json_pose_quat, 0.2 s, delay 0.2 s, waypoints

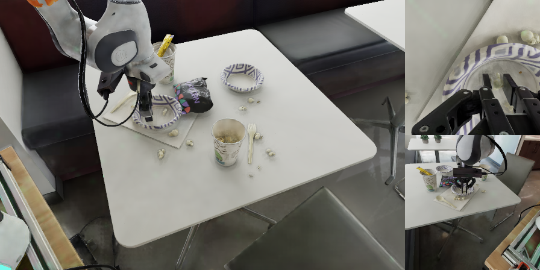R 468 129 30, -1 -2 -100, 58 82 -2, 22. Camera 185 -433 637, 44 49 -75, 75 -66 0
{"arm": {"position": [0.468, 0.129, 0.030], "rotation": [0.002, -0.303, -0.953, 0.012], "gripper": 0.022}}

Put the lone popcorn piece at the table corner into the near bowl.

{"arm": {"position": [0.470, 0.138, 0.024], "rotation": [-0.003, -0.307, -0.952, 0.000], "gripper": 0.030}}
